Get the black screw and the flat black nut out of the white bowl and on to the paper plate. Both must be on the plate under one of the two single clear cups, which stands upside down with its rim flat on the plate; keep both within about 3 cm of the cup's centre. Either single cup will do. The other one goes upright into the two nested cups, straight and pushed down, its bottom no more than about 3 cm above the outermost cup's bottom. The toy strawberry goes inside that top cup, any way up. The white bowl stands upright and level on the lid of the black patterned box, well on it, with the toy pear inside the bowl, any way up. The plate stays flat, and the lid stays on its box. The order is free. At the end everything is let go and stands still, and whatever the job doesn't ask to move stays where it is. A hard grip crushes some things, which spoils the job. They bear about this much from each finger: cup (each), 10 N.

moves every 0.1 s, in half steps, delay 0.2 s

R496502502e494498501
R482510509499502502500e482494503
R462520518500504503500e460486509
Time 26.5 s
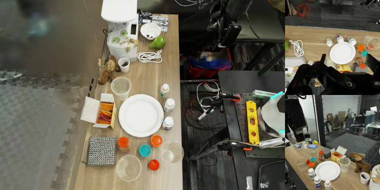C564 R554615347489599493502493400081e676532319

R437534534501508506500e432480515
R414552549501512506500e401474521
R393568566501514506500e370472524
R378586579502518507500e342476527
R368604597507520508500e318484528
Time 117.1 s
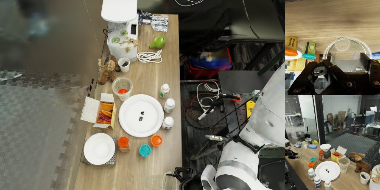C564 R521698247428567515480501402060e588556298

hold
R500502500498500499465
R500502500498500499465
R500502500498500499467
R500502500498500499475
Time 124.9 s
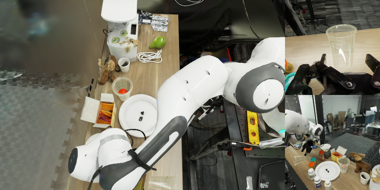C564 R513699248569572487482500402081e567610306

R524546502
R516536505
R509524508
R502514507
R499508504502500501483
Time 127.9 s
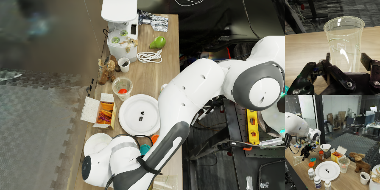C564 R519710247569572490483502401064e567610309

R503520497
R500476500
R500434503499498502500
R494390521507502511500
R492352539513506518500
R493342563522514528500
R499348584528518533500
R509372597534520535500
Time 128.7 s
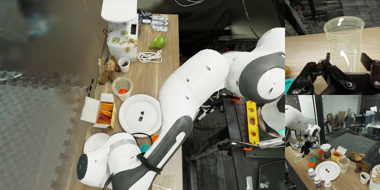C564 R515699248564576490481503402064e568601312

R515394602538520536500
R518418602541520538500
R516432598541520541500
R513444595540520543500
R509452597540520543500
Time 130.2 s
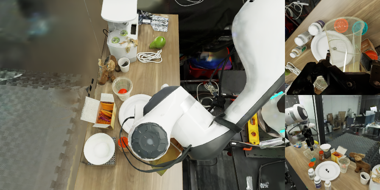C564 R504671292500594533431524432064e594548322

R488510575535520543500
R487518574535520543500
R484528574533520542500
R482538573533520542500
R483546566531520538500
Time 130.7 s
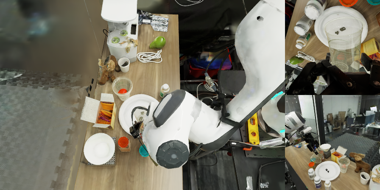C564 R502675307483582554416517448064e594548318

R485548557528518533500
R485544544524514527500
R483530530519510521500
R478520524517508517500
R478514518516506515500
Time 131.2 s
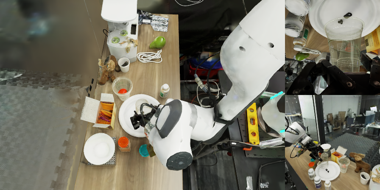C564 R501684320475568569408506460064e589553316

R477512515514506514500
R480512512511504512500
R481510511511504509500
R481510511511504509500
R481508511511504509500
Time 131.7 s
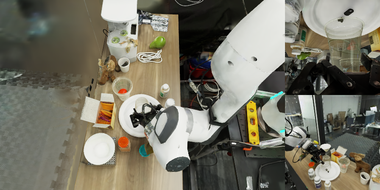C564 R500688323473562574407501465064e585557314

R482508509511502509500
R483504505509500508500
R486500502507500503500
R488496498506500502500
R487492497506500502500
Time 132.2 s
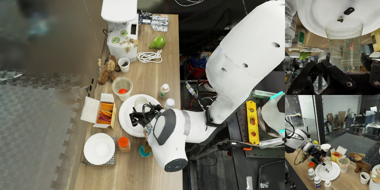C564 R499691325472558576406499467064e583560313

R488492498506500502500
R488494498506500502500
R491496498
R494498498
hold
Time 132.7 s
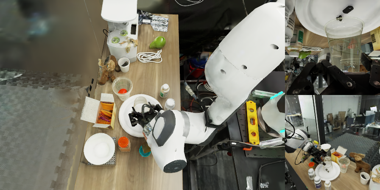C564 R498690325472557577406499467064e582561313

hold
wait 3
R501514498
R503526497
R503532497
R501534496
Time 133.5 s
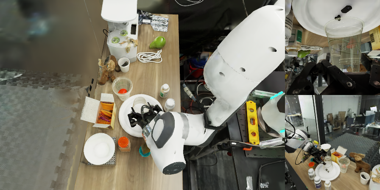C564 R497691325472556578406499467064e581562312

R498530496
R497524497
R497522497
R497520497
R498520499
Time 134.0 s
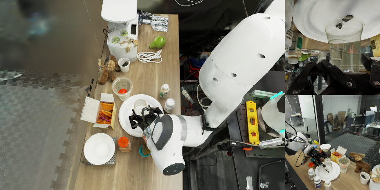C564 R498696325472556578406499467064e579565312

R498516499
R498510499
R498504499
hold
hold
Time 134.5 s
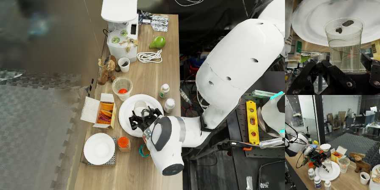C564 R498699325472556578406499467064e578567312

R498500499500498500517
R500500500500498500517
R500500500498500499515
R502500501498500499507
hold
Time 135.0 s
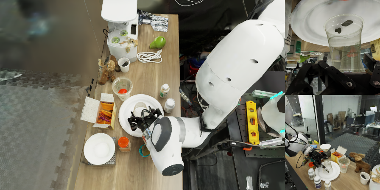C564 R497699325471556578406499466078e578568311

hold
hold
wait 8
R513476472
R524454442
R528414433
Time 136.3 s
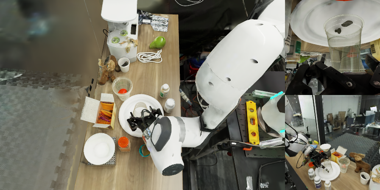C564 R497699324471556578406499466081e578567311

R531378435
R537350470
R542340503506502499500
R558354546503504500500
R572370576500506500500
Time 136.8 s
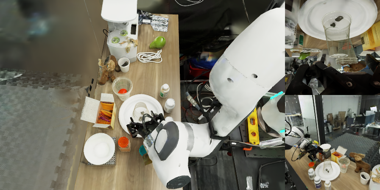C564 R499685314471558576406497466081e584559310

R585390599497508500500
R590402605493508499500
R593408605492508501500
R594408601492506501500
R587412590493506502500
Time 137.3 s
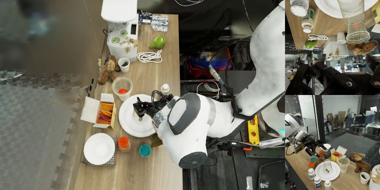C564 R507664328474559576404495472081e601542314

R581418581493504502500
R561442552
R543464527
R528482507
R517494498
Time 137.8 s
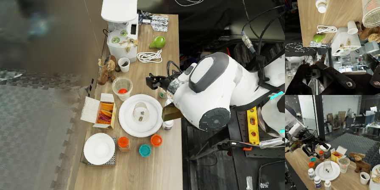C564 R518651344476562574403491476081e620532316

R508496499
hold
hold
hold
hold
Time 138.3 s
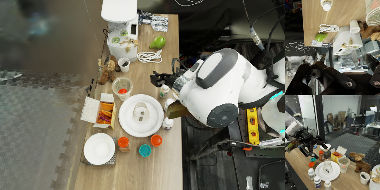C564 R521650344476563574403492475081e625530315

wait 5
R499502502500502500500e494502501
R501510506497506497500e489504504
R507522511492510494500e484506507
R510536516486514489500e474508513
R512552520480518484500e463512517
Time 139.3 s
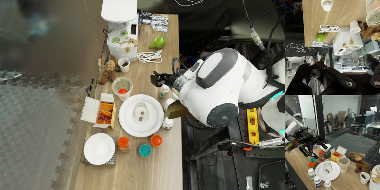C564 R522650344477563574403492477081e624531316

R511568524472524480500e451518522
R510582526466528478500e439524528
R507594529462530477500e428528532
R506600531458532479500e422534533
R503604531455536479500e418538535
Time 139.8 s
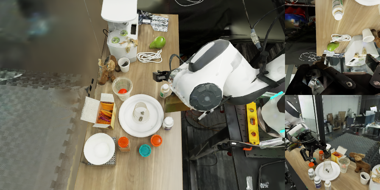C564 R527658348494575565400500491081e621532318

R500604536454538484500e416544535
R492602539454538487500e413548535
R485602547456540491500e413552535
R481600556460540496500e411558534
R475598570462542500500e412562532
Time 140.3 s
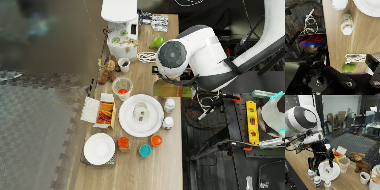C564 R530673355515592537402511514081e611537325

R471594584468542505500e415564529
R468588600473540509500e416568528
R467582615480540512500e420570526
R470576627486538514500e423572523
R473570640493536518500e427572521
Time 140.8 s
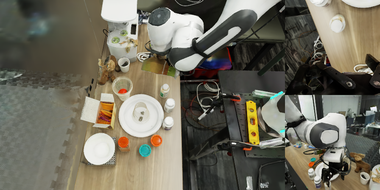C564 R527686369516598507408512538081e601545332

R478562649499534517500e432572517
R484554654506530518500e435572514
R490544653509528518500e440570511
R494536651513526516500e443568508
R497528644517522514500e448566504
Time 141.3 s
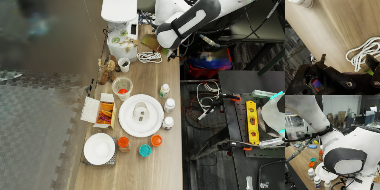C564 R524694397500600498419501559081e592554337

R500522634518518512500e452562502
R502516619520516511500e456558501
R504512603518512507500e461552497
R502510587517510504500e465548495
R499510566514506501500e469542493
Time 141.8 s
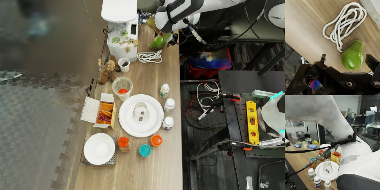C564 R526695423487599507430486570081e587561341

R495510542511502499500e472534490
R492512519508500496500e476528488
R491514508507498495500
R490514500505498494500
R493514499504498495500
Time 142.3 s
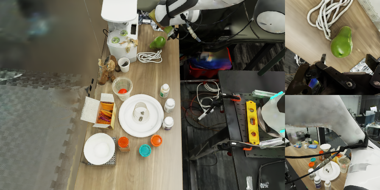C564 R528695434484598513434480572081e585565342

R493514499504498495500
R494512501504500495500
R494512501
R496510499
R497506500
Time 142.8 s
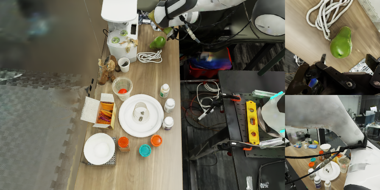C564 R527695434485598514433479571081e584566341

hold
hold
R502496501
hold
R501498496
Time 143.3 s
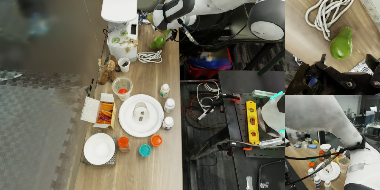C564 R526697434486598515433479571081e582568340

R501498496
R501498496
R501498496
R501498496
R501498496
R501498496
R501498496
R501498496
R501498496
R501498496
R501498496
R501498496
R503500497
R504500498
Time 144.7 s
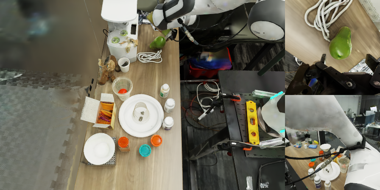C564 R526696434486598516433479572081e582568340

R504500498
R504500498
hold
hold
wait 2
R499526504500502500500
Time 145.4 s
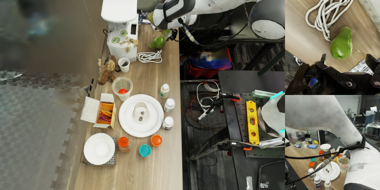C564 R526696434486598515434479572081e582567340

R498548509500506500500
R497556510500508500500
R495562519503508500500
R488560524506506499500
R480556528507506501500
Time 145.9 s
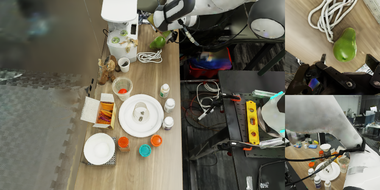C564 R528700432487598513434482573081e582568342

R479546529507504501500
R479540529507504503500
R479538529507504503500
R480536528507504503500
R480536528507504503500
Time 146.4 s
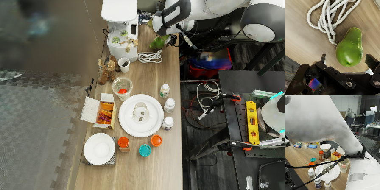C564 R528706432488599512435483574081e580573343

R482538526507502503500
R482538526507502503500
R483532525507502503500
R483528525507502503500
R484522523507502503500
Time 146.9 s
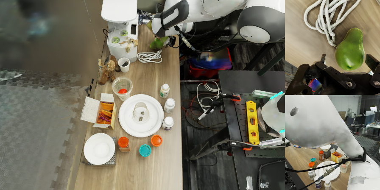C564 R527709433488599512435483574081e580575345

R485520522507502503500
R485520522507502503460
R487520520506502502460
R489518517506500502460
R494514513504500501460
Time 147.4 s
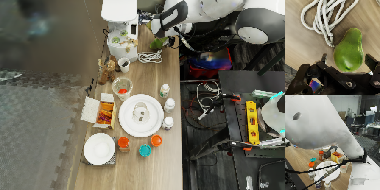C564 R526710434487598513436482575075e579577345

R499510507503500500460
R505512504501498498460
R506512502500498497460
R507512501500498497460
R508512499
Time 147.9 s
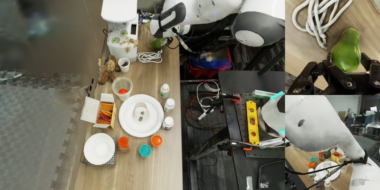C564 R524711436486598516437479575061e578579345

R508512499
R508512499
R508512499
R508512499
R510512498
R510512498
R510512498
R510512498
R510512498
R510512498
R510512498
R512470494
R512428492
R511388470
R508354439493498499490
R512378430491498498490
R514390393486500499490
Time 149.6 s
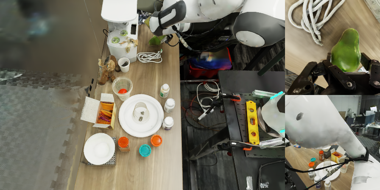C564 R523705439485597518437477574061e579576343

R518406369483502499490
R520420360483502499490
R520426360482502501490
R522432367483502502490
R529446397486502499490
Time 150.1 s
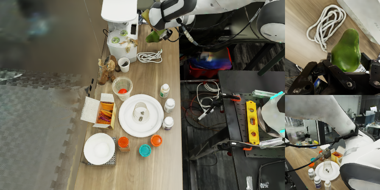C564 R518688425482597514437477574061e583563334

R529448400486502499490
R523450398486502499490
R518448389484502500490
R519456403486500499490
R516458400484500500490
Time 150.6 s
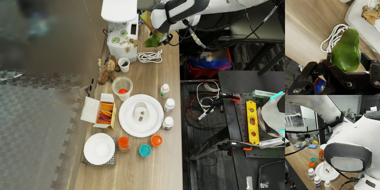C564 R516681410479597510437479575061e589554327

R516460397484502500490
R512458389484502500490
R517464406486502499490
R514464403486500499490
R510466401484500500490
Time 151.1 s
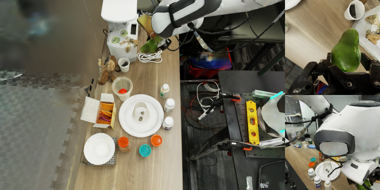C564 R512675396476597506438480576061e594548322

R507466393484502500490
R511472409486502499490
R508474404486502499490
R506476403486500499490
R501476393484500500490
